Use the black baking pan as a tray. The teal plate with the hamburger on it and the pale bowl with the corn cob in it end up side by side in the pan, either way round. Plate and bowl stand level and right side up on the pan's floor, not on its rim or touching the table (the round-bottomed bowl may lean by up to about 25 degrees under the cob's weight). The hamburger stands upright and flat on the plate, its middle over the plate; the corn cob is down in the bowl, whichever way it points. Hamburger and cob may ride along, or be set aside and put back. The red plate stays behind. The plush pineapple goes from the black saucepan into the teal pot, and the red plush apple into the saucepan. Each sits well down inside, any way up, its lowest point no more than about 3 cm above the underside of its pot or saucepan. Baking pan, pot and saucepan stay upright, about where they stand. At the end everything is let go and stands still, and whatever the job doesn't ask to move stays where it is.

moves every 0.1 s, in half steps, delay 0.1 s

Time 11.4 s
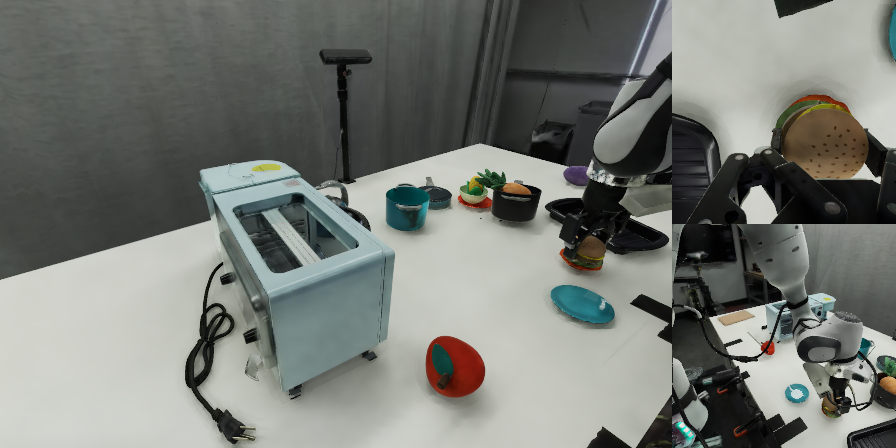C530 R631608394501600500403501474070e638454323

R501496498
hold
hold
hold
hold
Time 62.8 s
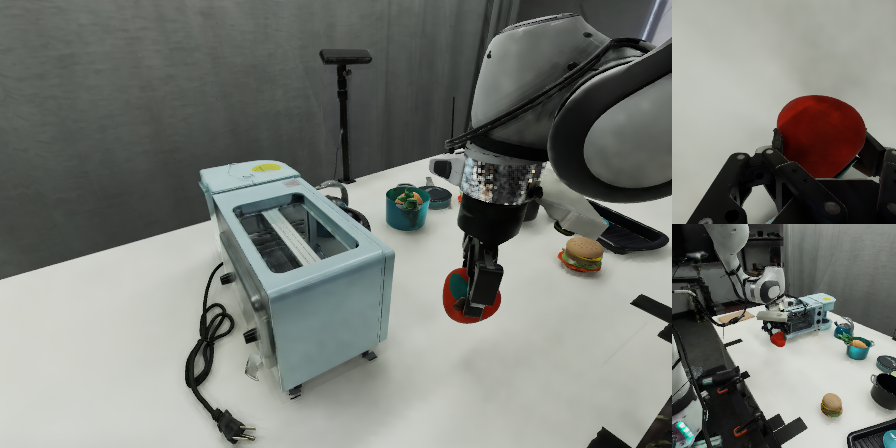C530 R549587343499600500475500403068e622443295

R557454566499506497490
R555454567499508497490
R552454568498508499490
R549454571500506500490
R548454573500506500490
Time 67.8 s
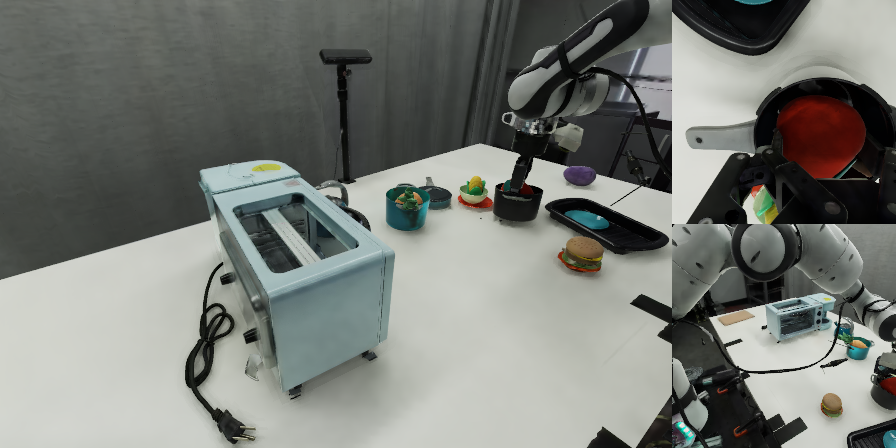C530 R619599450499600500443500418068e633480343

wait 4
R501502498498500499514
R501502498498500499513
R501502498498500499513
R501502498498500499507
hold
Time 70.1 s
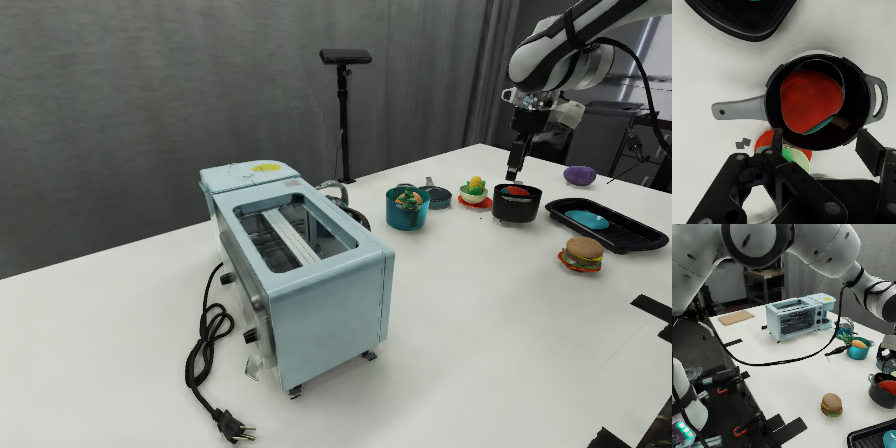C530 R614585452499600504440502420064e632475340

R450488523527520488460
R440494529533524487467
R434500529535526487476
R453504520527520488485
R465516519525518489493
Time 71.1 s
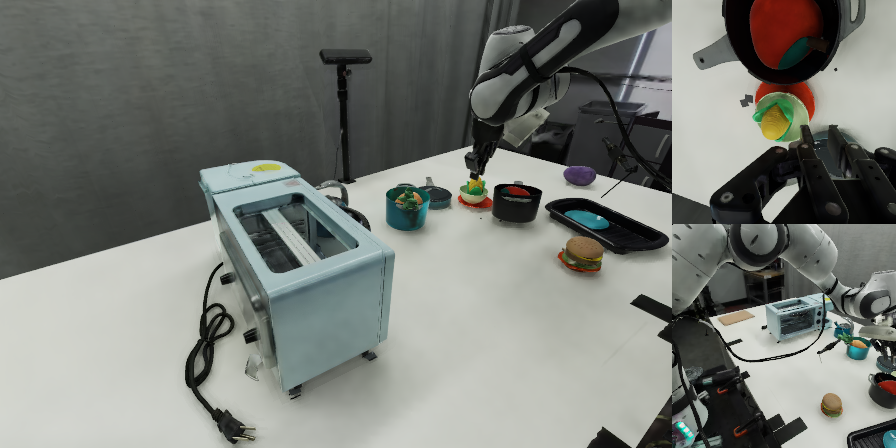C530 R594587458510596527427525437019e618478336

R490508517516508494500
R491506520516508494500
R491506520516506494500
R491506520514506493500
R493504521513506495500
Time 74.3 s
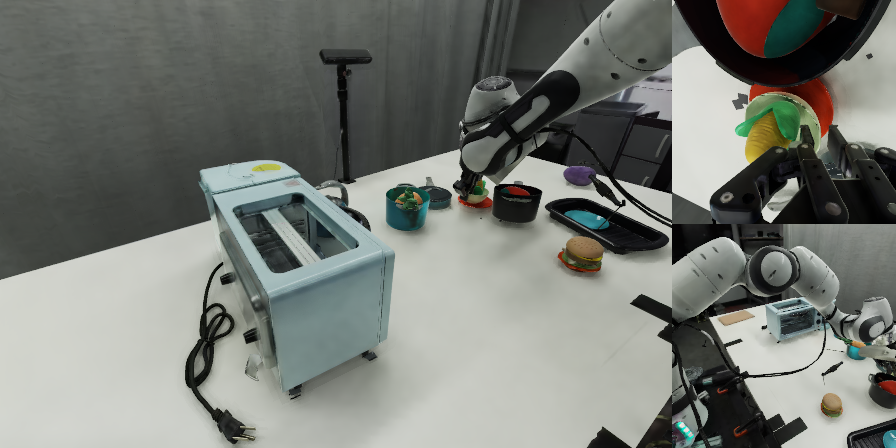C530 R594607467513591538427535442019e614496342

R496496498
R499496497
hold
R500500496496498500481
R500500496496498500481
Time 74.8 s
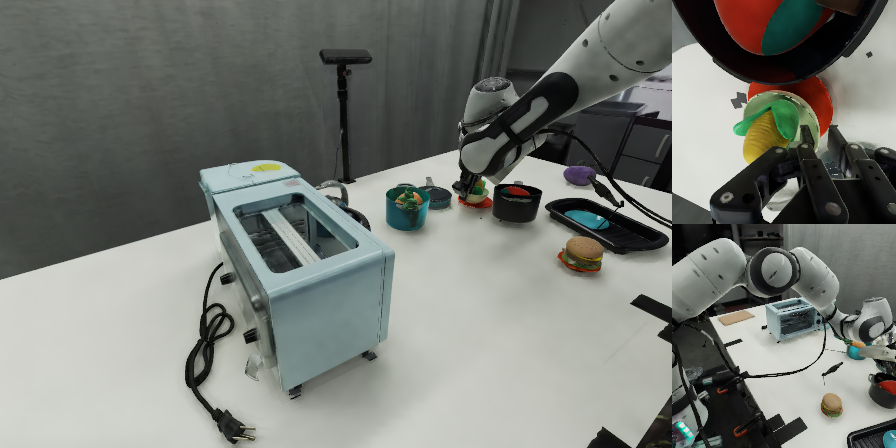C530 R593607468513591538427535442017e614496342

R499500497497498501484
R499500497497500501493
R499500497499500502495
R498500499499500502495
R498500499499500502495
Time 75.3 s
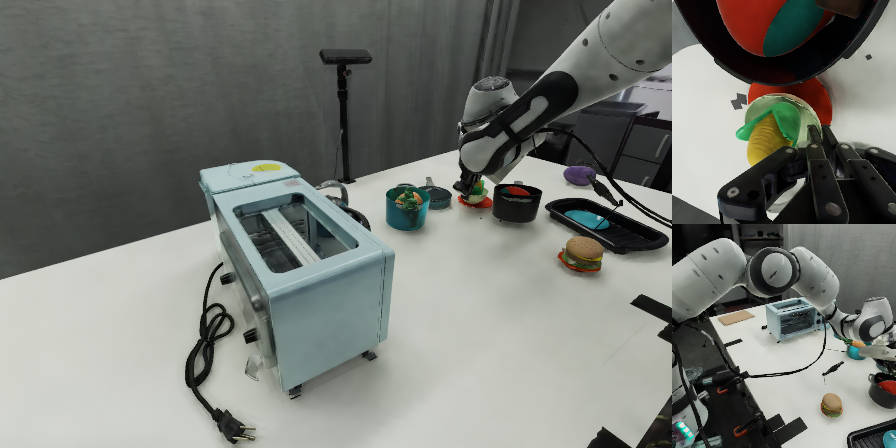C530 R593607467514592537427535441005e614496342

hold
hold
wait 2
R503486493
R507470485496502498495
R505456489498500499495
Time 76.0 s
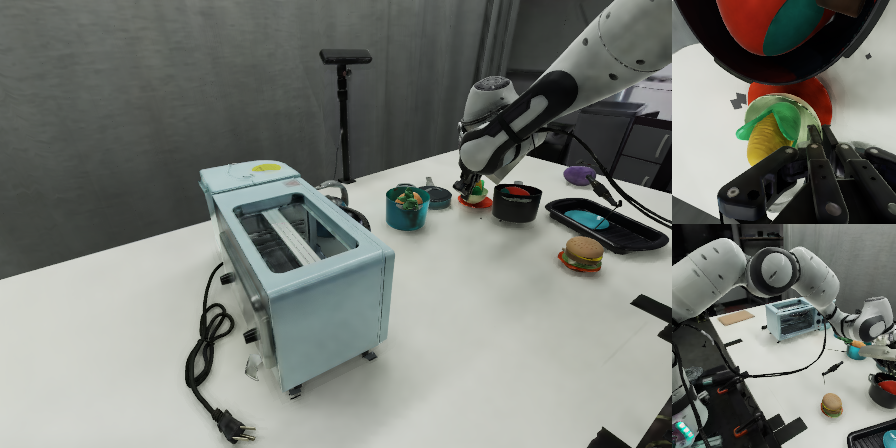C530 R593606467513592537427534441005e614496342

R502448492
R501448494
R503454495500500500495
R504470491
R506484487
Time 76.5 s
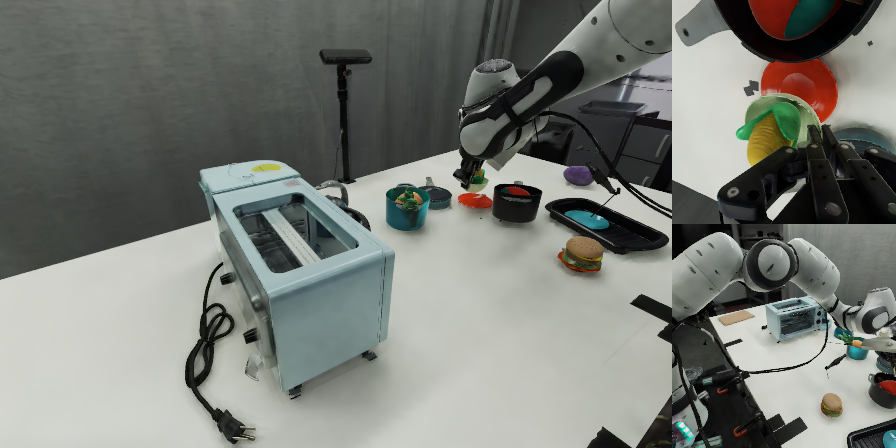C530 R592597469513592538427534441005e615492341

R507494485
R507498485
R507498485
R506498487
R503496488
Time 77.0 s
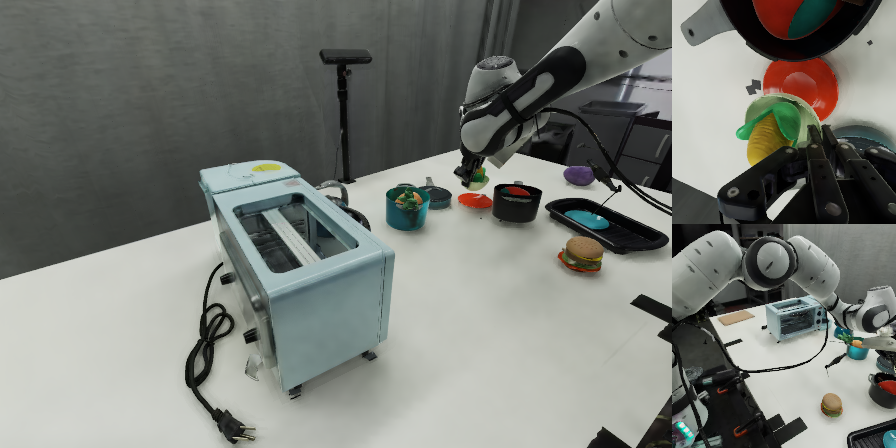C530 R593597468513592537427534441005e615491341

R502496492
R500496496
hold
hold
R500500504
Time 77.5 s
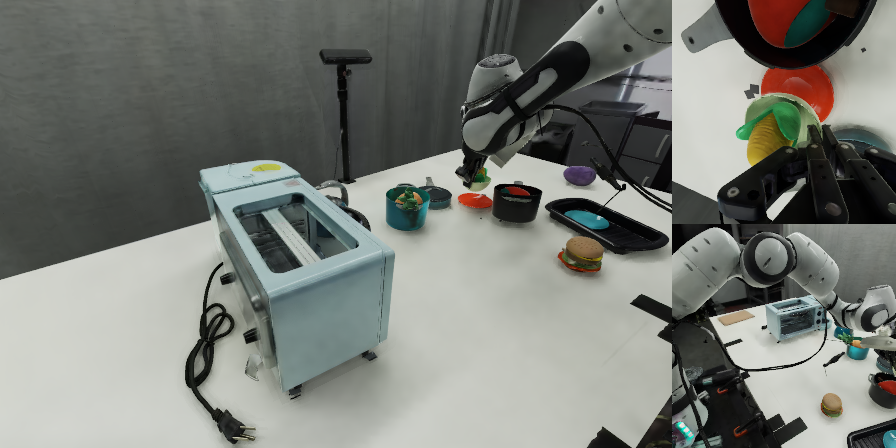C530 R593596467513592536427533441005e615489340

R502500505
R502500505
R502500505
R503500503
R503502503
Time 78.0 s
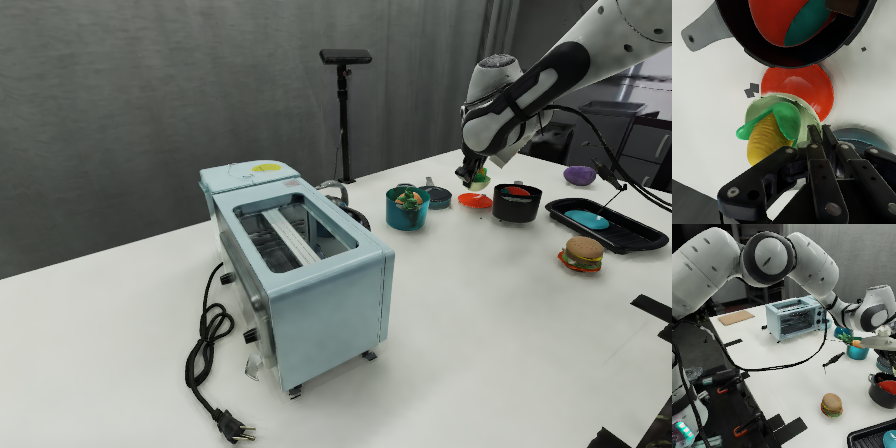C530 R593596467513592537427534440005e615489340

R503502503
R503502503
R503480503500504500495
R501460503500508500495
R501432503500514500495
R499410497500518500495
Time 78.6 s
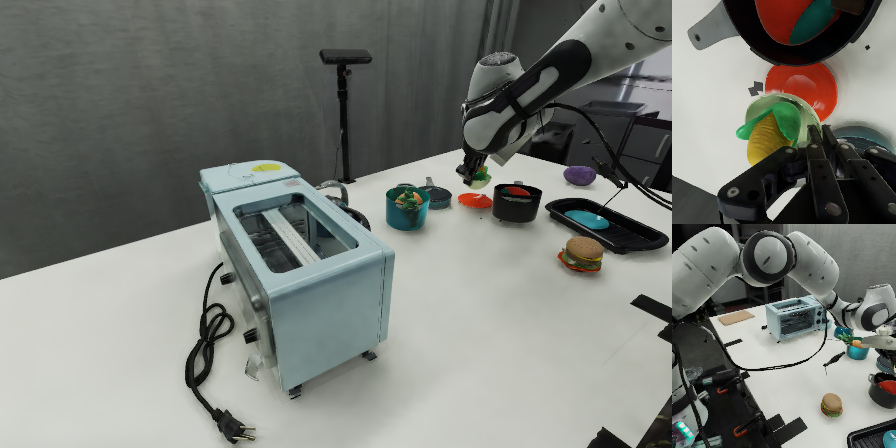C530 R594594468513592538427535441005e615488340

R498398495498520499495
R498396490496520498495
R501398487496522498495
R504400486496522498495
R515404483496524498495
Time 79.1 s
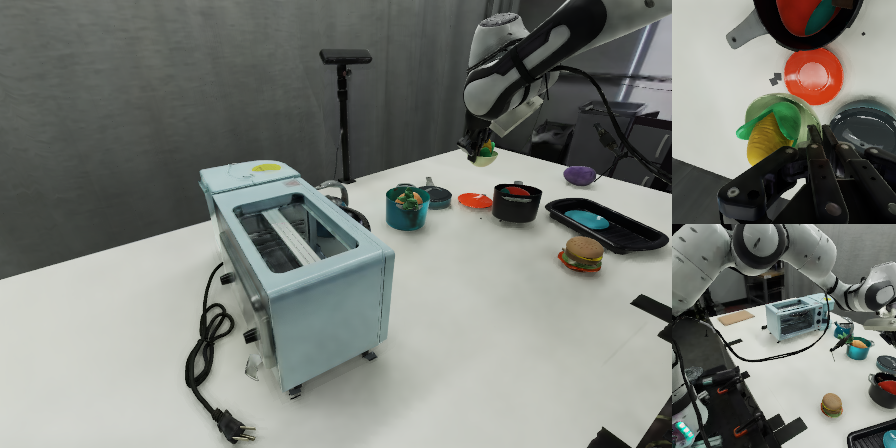C530 R594576468517591537421535450005e615480336

R521408479496524498495
R536418470496526498495
R547426460496526498495
R559444448496526498495
R569458437496526498495
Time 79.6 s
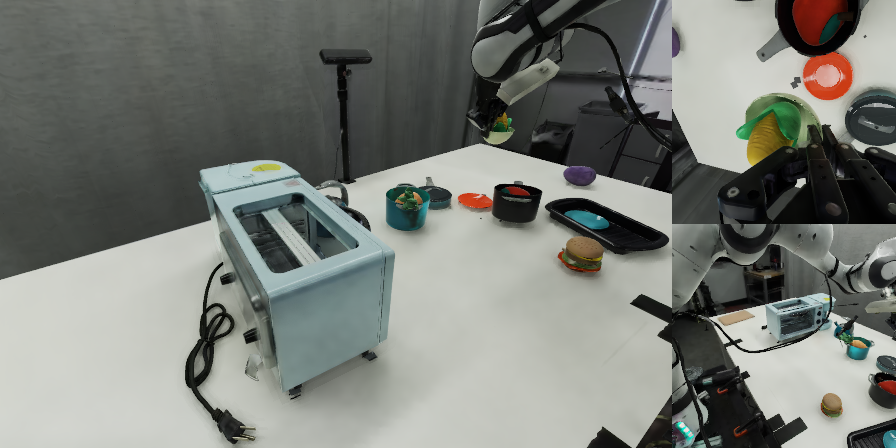C530 R600560466522591535415536461005e616472331

R576474427496524500495
R576486421496524500495
R576492421496522500495
R573496424497520501495
R572496425499518502495
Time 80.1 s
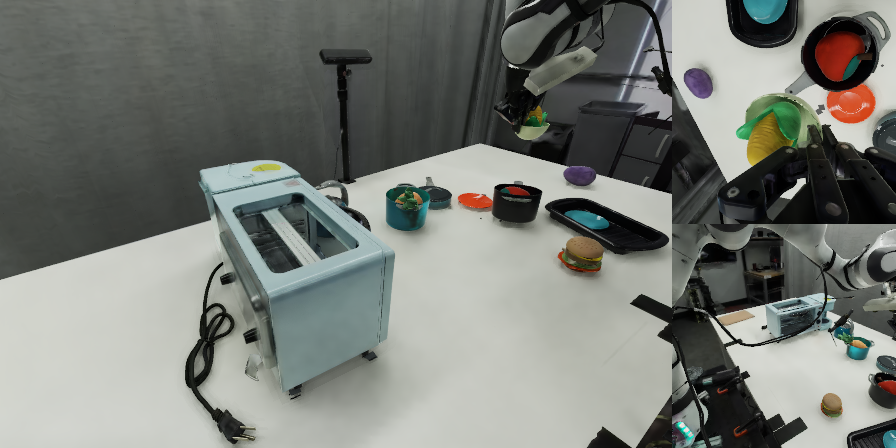C530 R617555455529591529411537475005e620462324

R571496427501518503495
R571496427500518504495
R570494429500518504495
R570494431501518503495
R569492433501518503495
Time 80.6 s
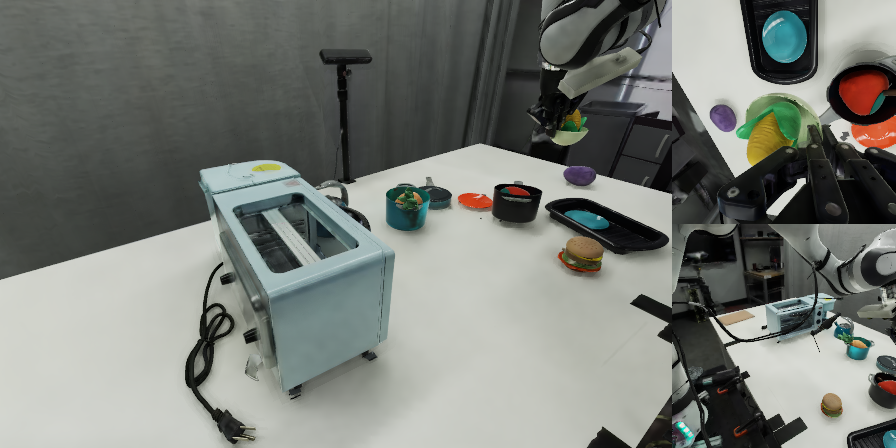C530 R631556446532591526408537484005e624454319

R566496434501518503495
R566498434501518503495
R564510439501518503495
R560522442503520503495
R552542449503520503495
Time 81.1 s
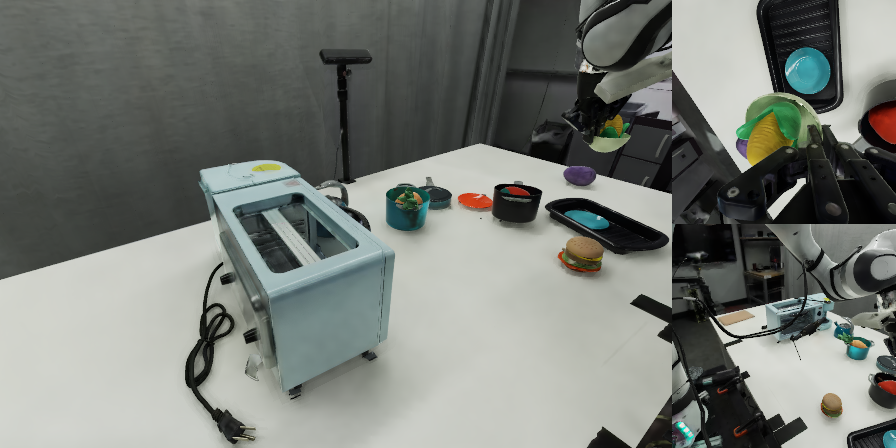C530 R646557435535591521407537495005e629449313

R544556457504520502495
R537566464502518501495
R535572472502518501495
R535578481503518499495
R539582487503520499495
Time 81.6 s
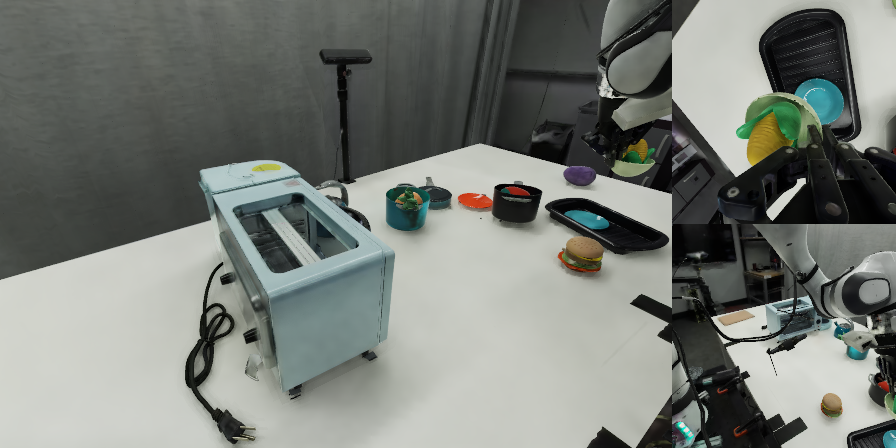C530 R656570425536592517407536506005e630449314

R541584488503520499495
R540586490503520499495
R537588491504520500495
R536590494504520502495
R524570500504516502495
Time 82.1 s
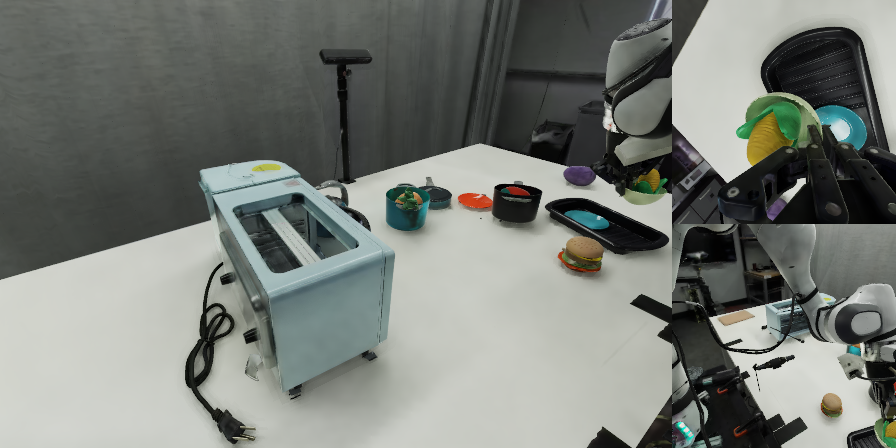C530 R664586420540591514409538516005e627454320

R517574510504514502495
R512576517505512503495
R508566521505510503495
R504566524504508502495
R499560526504506502495
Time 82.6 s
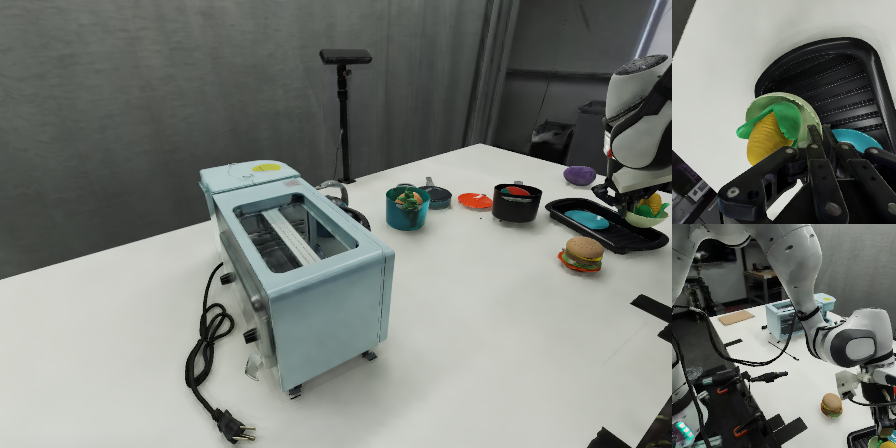C530 R668598418541590513410538521005e625461326

R495556529504506502495
R494542528
R500534520
R504528515
R506524511
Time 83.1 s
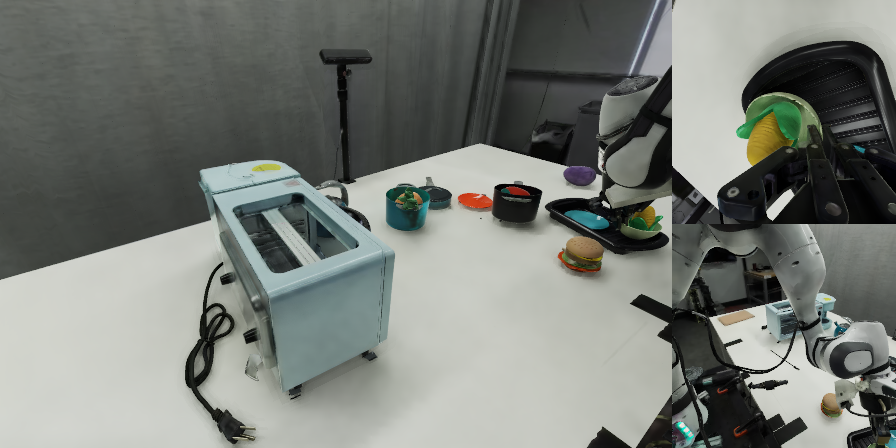C530 R668604419541590513410538521005e623465330

R505524509500504504495
R504522506500504504495
R498512504498504504495
R494504504498506504495
R491502505498504504495
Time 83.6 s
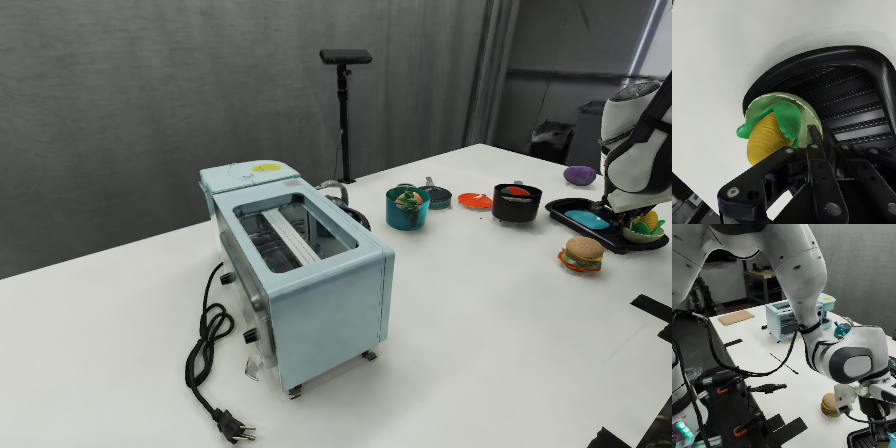C530 R670606418541590513410538522005e624466331

R491502505498504504495
R491502505498504504495
R491502505498504504495
R491502505498504504495
R493500506
R497500505
R500500504
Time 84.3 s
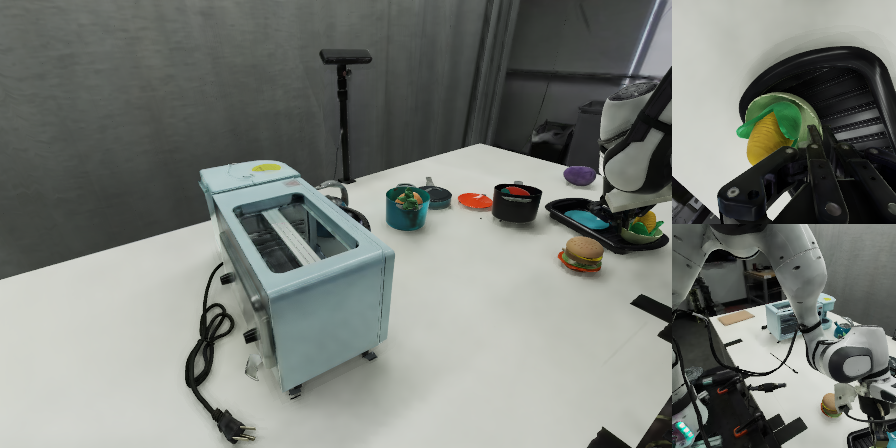C530 R669606418540591512410537523005e624467331

R503500503
R504500502
hold
hold
hold
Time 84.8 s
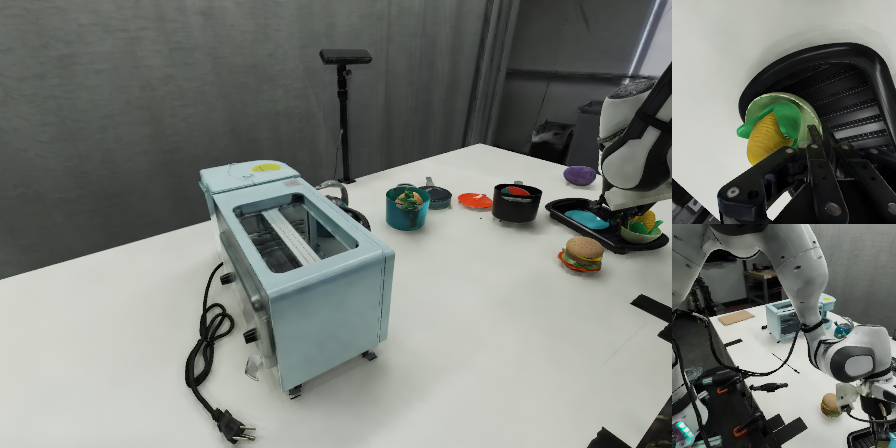C530 R669606419540591511410537523005e624467331

hold
R500500500500500500514
R500500500500500500510
R500500500500500500509
hold
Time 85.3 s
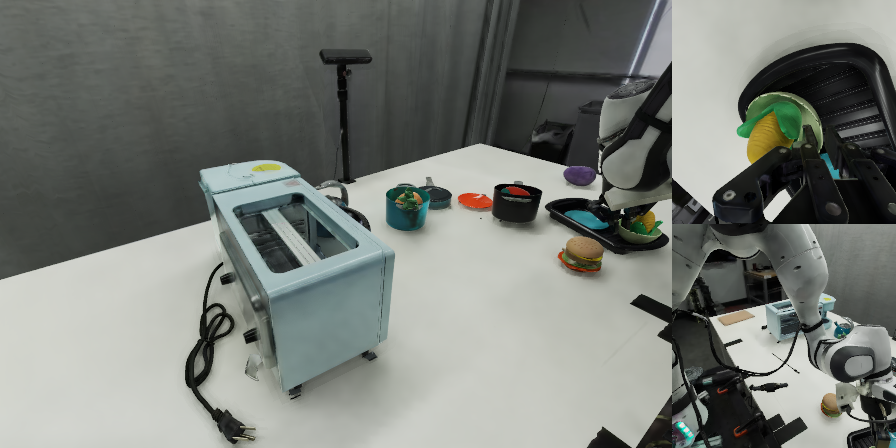C530 R669606418540591511410537523015e624467331

hold
hold
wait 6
R492476488499502497500
R485452475497502497500
R481430478
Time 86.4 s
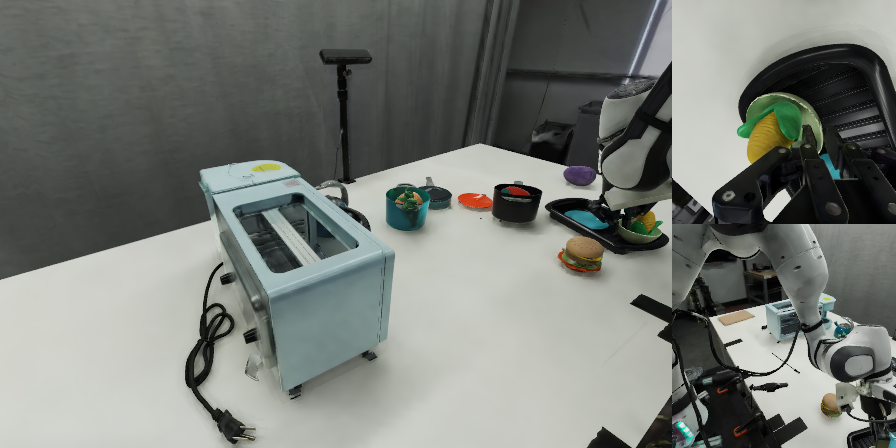C530 R669606418540591511410537523015e624466331

R480416482
R474420479500502504540
R471430473499500511540
R456450457497500516540
R442468444497500521540
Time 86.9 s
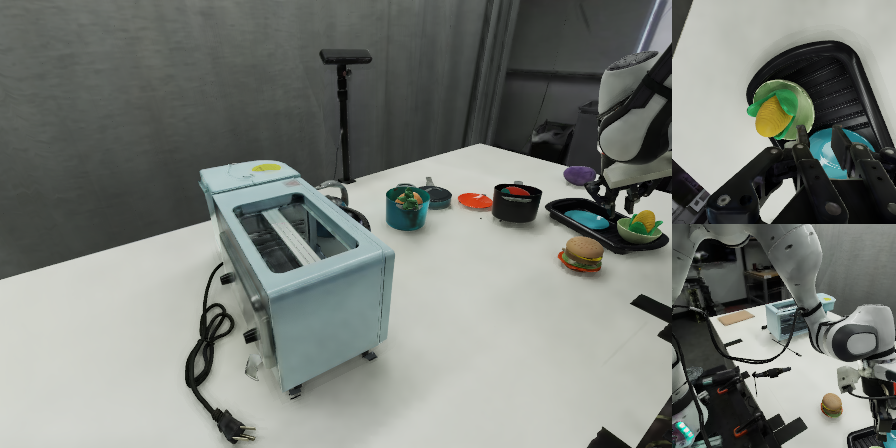C530 R664594418538592510409535524030e625459324

R427480433495502524540
R419486427494502528540
R420486425494502528533
R422484426494502528525
R424482425494502528517
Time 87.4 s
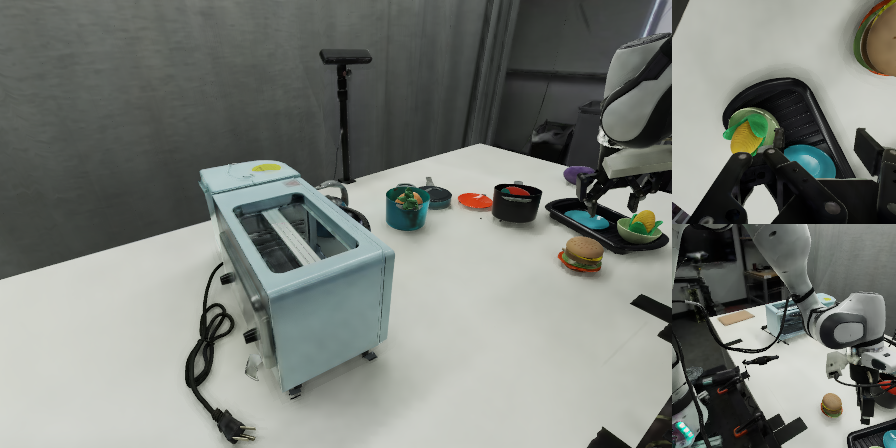C530 R649591409524597506405522524074e630451317

R426482426494502528509
R447486442495502520500
R456486447496502518500
R463490452497502516500
R464492455497502516500
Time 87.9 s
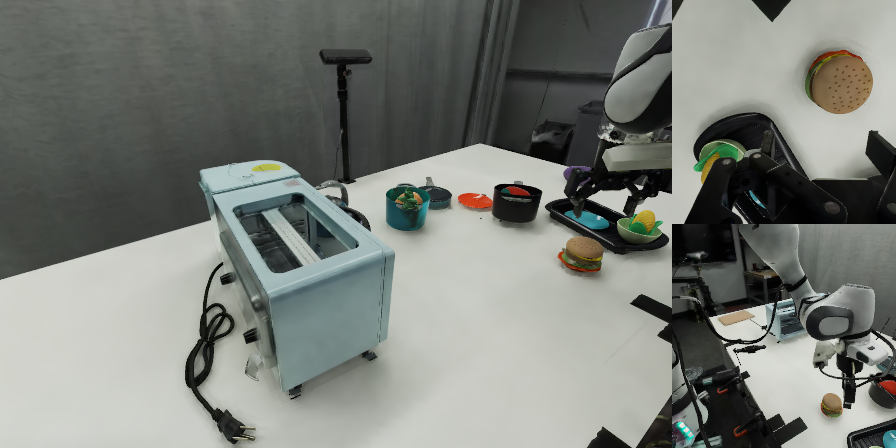C530 R637589400511599502403510524083e634447312

R468492459496502514500
R475492464498502510500
R480494467498502508500
R483494470498502508500
R487496472498502508500
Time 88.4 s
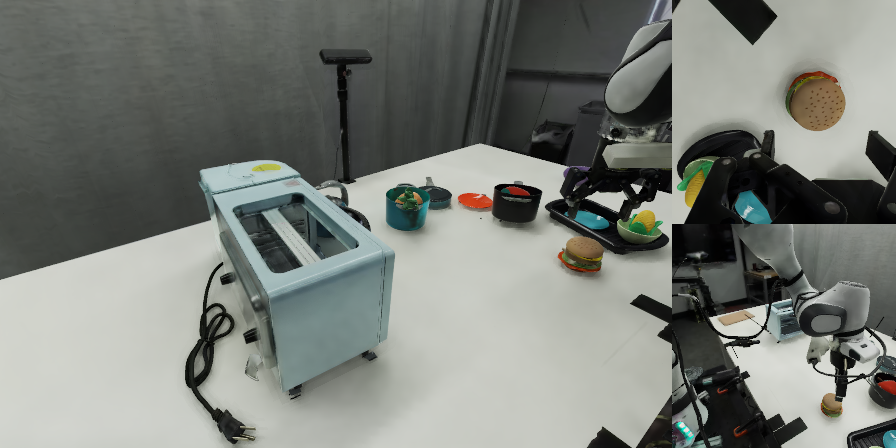C530 R632588396504600501403504524083e635445309

R488496473498502508500
R488496473499502506500
R492496474
R497496479
R499496482
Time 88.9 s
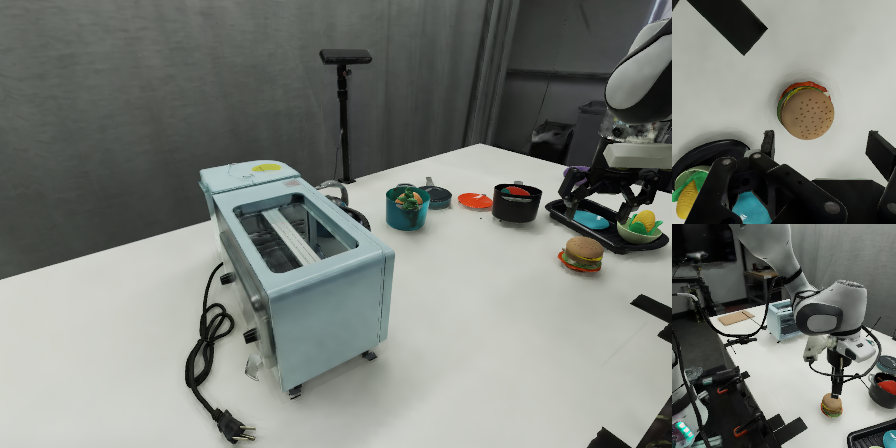C530 R629588394501600500403501524083e636444308

R502498486
R502498486
R503498488
R502498492
hold
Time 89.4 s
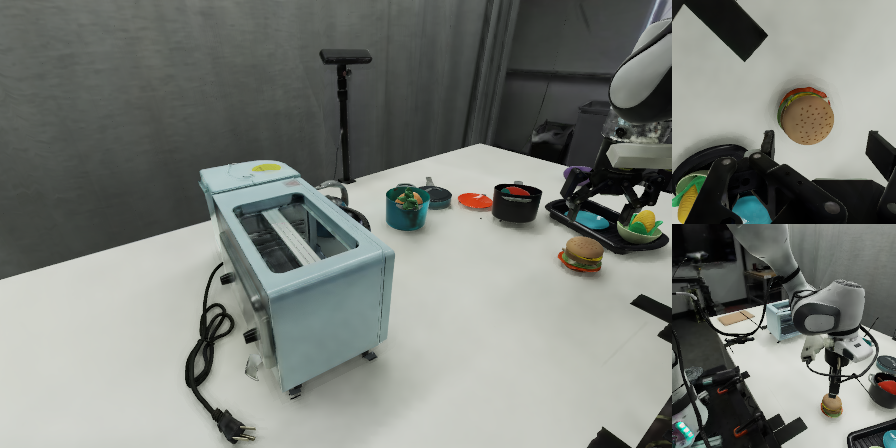C530 R629588392501600499403501524083e637443307

hold
R500500504
R502502505
R502502505
R501502503
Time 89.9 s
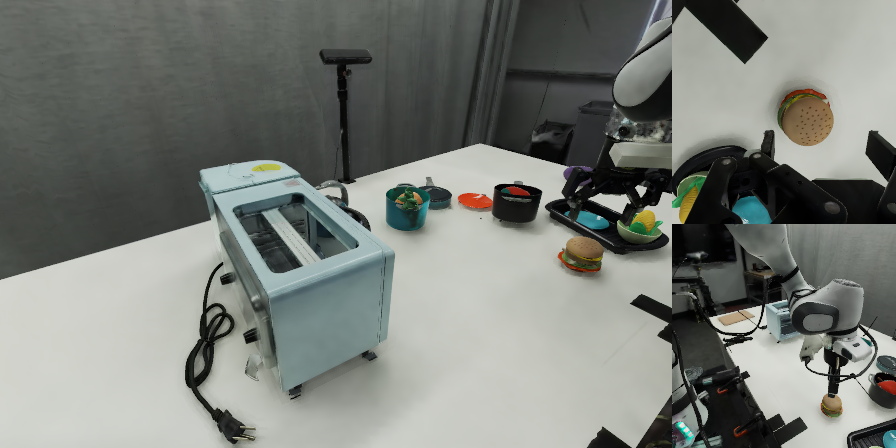C530 R629587392500600500403500524083e637443306

R501502503
hold
hold
hold
R502526514
R503548528502500501500
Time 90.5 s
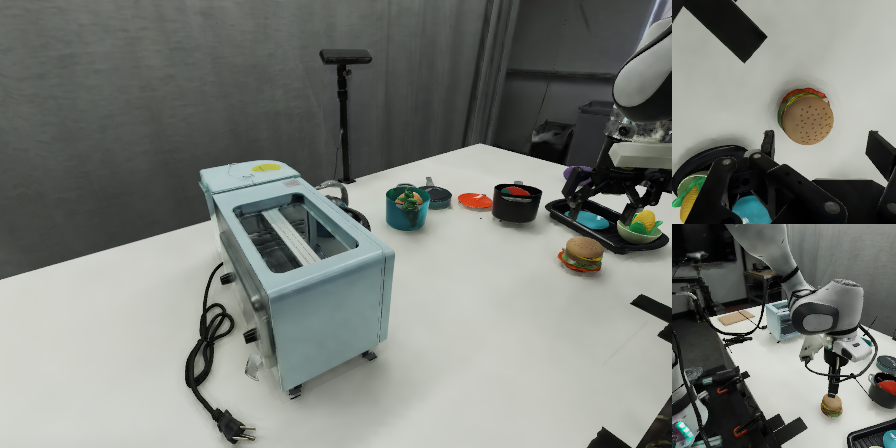C530 R629587392500600500403500525083e637443307

R503570528
R503584526
R501592522
R498592519501496498500
R496582518
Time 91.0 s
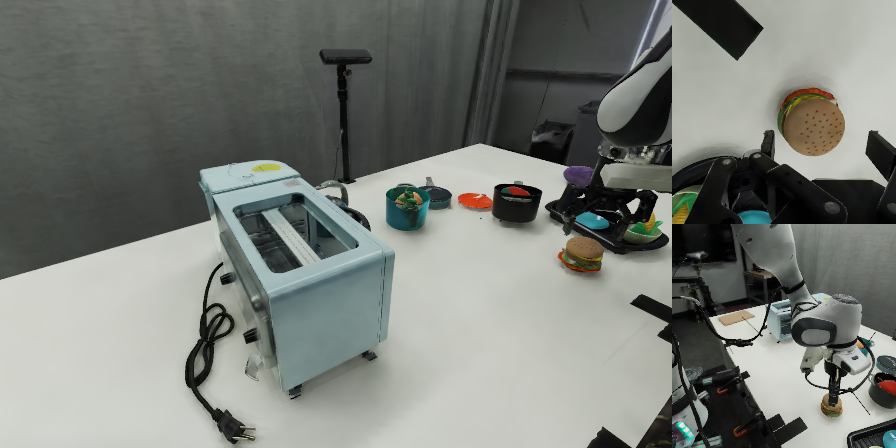C530 R630600394500600502404500527083e633448314

R496572518
R498542510497494501500
R499518502495494502500
R499502502497496503500
R497498503
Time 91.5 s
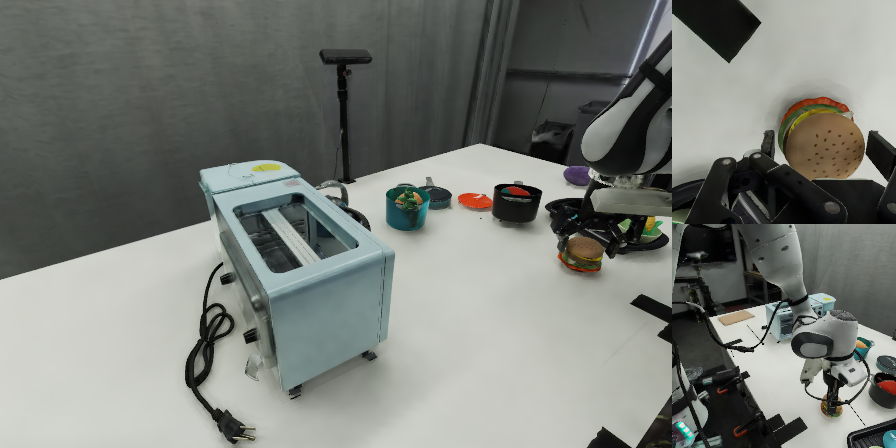C530 R631608393501600501404501527083e630453320

R494498504497496503460
R494498504497496503460
R494498504497496503460
R494498504497496503460
R496500500497496503460
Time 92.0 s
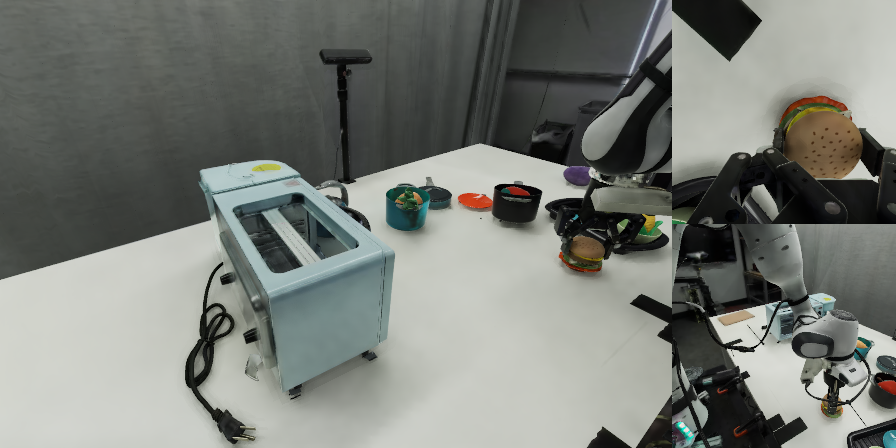C530 R631607394501600501404501526067e631453320

R496500500497496501460
R497500501497498501460
hold
hold
hold
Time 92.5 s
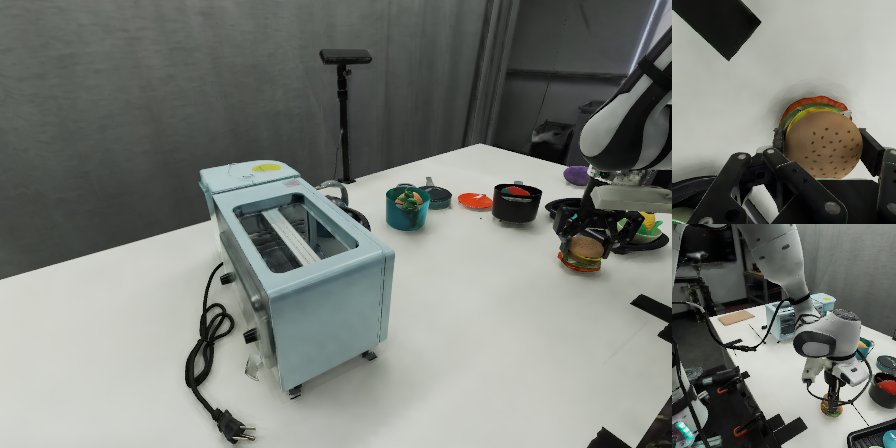C530 R630607394500600499403500525067e631453320

hold
R501484494
R502466486498500499490
R502450490
R503438497
R503434499503500497490
R503438499
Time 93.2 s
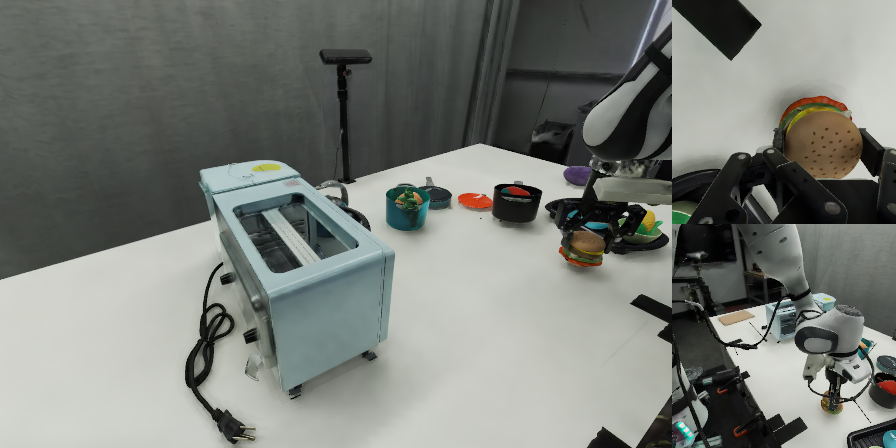C530 R630602394499600499403499524067e632451318

R503456495
R503472488
R505484485
R508490484
R508492484
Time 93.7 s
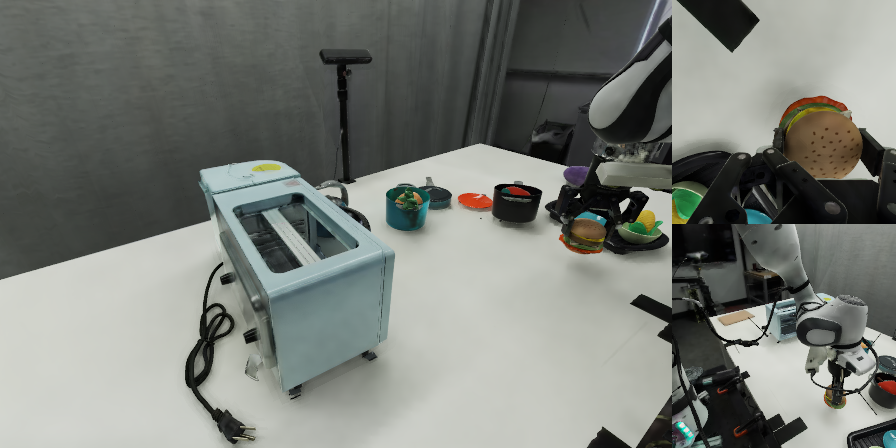C530 R629597395499600500403499524067e633448314

R505490485
R502490490
R503492495
R503496499
hold
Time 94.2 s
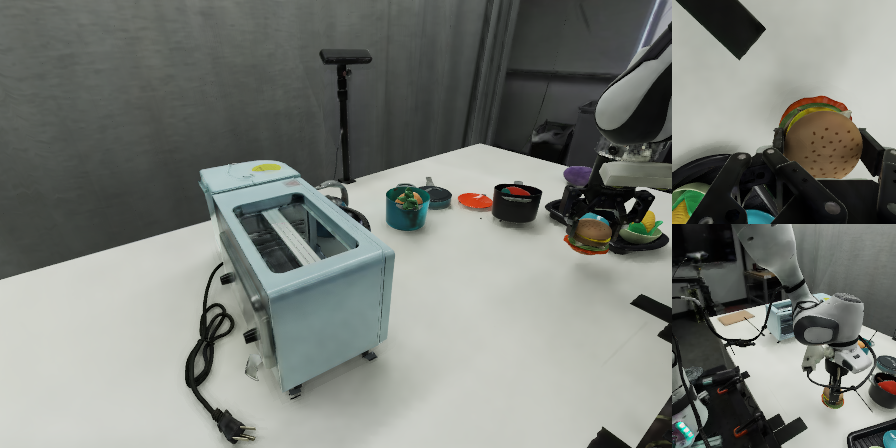C530 R630596393501600500403501525067e634447313

R501502503
R500504504
R500504504
R500504504
R500504504
R500504504
R500504504
R500504504
R510492520
R523482537
R538468555
R549460565
R554454569
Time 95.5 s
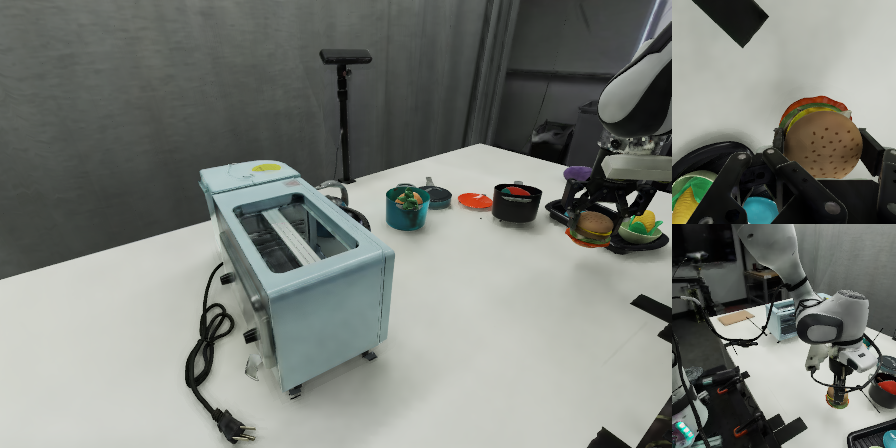C530 R633593398501600502403500526067e635447313

R553454571
R552464573
R553474575496496500490
R554488578496496500490
R557500582496496500490
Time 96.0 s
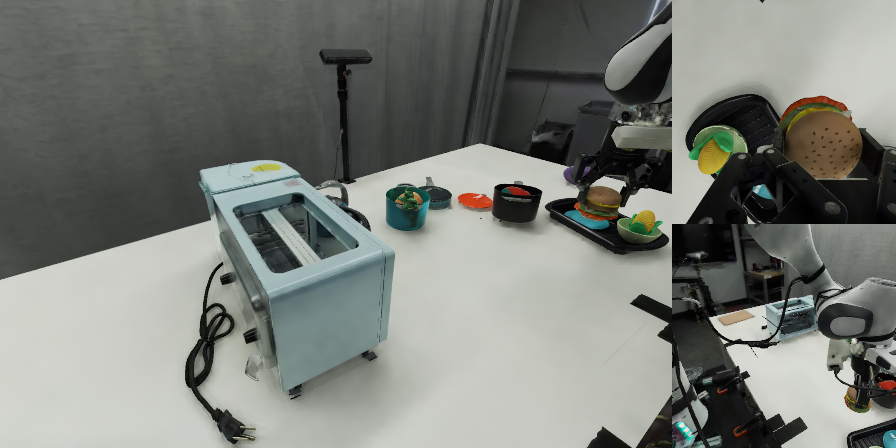C530 R643584410500600502404500527067e638448315

R556508583496496500490
R553512586495496502490
R548514586495496502490
R545514589496498505490
R540526589497498507490
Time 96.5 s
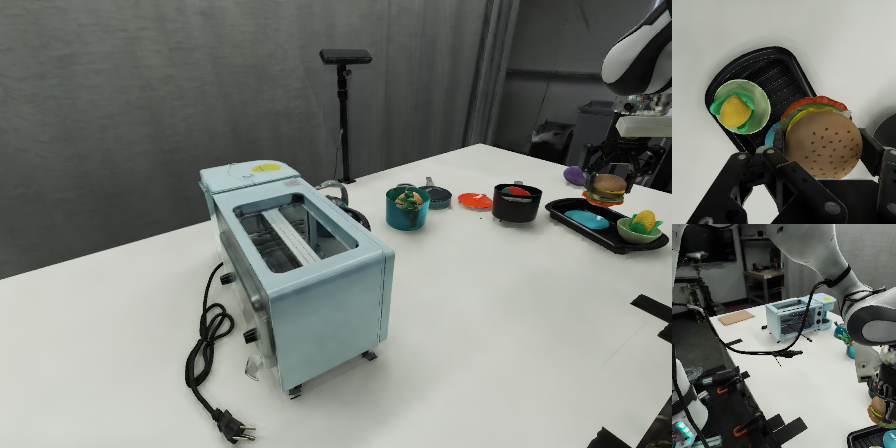C530 R655584423503600501403503526067e639454324

R537538588496498509490
R530558582498498510490
R525574580498498510490
R512568565498496508490
R502572552500496509490
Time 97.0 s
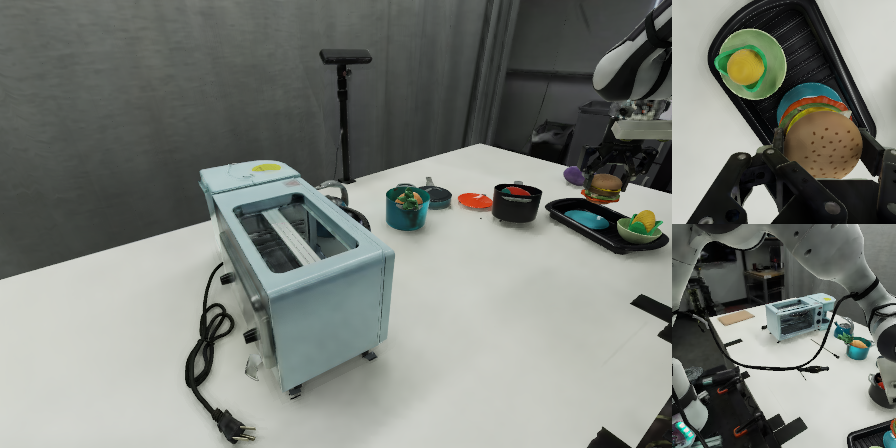C530 R665592437503600501404502526067e642465335

R494570541501496507490
R492564536503498508490
R490558531504498506490
R491550524505498509490
R491542520503498508490
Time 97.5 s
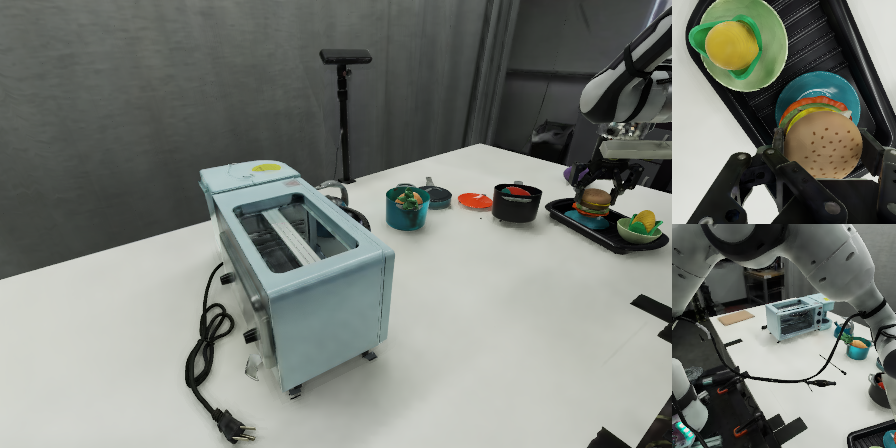C530 R665603440503600501403503526067e642474341

R492536518503498508490
R492526518503498508490
R490514513503498508490
R491506505501500507490
R490504498499500506490
